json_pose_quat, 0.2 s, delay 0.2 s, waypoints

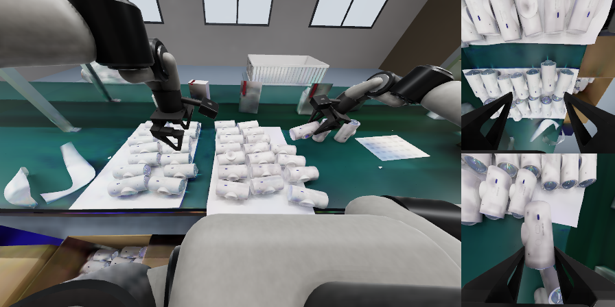R 475 -259 108, 14 36 -92, 97 15 21, 48. L 355 200 153, 3 1 -100, -100 1 -3, 89. Base. Camera 62 61 390, 69 -1 -72, 0 -100 2
{"right": {"position": [0.475, -0.259, 0.108], "rotation": [0.059, -0.623, -0.757, -0.187], "gripper": 0.048}, "left": {"position": [0.355, 0.200, 0.153], "rotation": [0.016, -0.705, 0.709, -0.005], "gripper": 0.089}, "base": [0.000, 0.000, 0.000]}

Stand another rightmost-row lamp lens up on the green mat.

{"right": {"position": [0.464, -0.301, 0.131], "rotation": [-0.045, -0.543, -0.824, -0.155], "gripper": 0.005}, "left": {"position": [0.354, 0.200, 0.152], "rotation": [0.013, -0.706, 0.708, -0.008]}, "base": [0.000, 0.000, 0.001]}
